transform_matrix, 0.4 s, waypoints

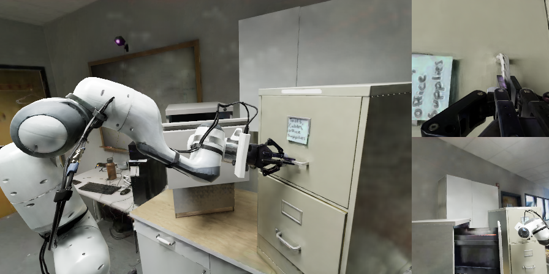R 487 -427 535, 35 -92 -16, -16 10 -98, 11. Camera -197 -536 781, 82 52 -23, 53 -85 -5
matrix: -0.922 -0.160 0.352 0.487 -0.370 0.104 -0.923 -0.427 0.111 -0.982 -0.155 0.535; gripper: 0.011

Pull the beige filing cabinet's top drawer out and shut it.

matrix: -0.914 -0.152 0.377 0.489 -0.392 0.086 -0.916 -0.428 0.107 -0.985 -0.139 0.535; gripper: 0.051
